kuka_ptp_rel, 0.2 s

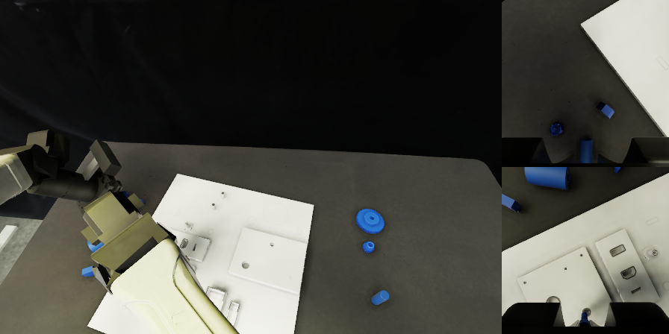R joints 52 136 123 -55 -1 -1, 316 157 59, 23 31 -92, 81 -59 0, 10. L joints 19 132 107 -50 27 60, 472 364 18, 36 -36 -86, -71 -71 0, 26. Camera 198 -25 569, 62 9 -78, 10 -99 -3

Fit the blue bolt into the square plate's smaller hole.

R: PTP_REL {A1 -0.02, A2 0.06, A3 0.13, A4 -0.13, A5 -0.01, A6 -0.02}
R: GRIP(0.0)
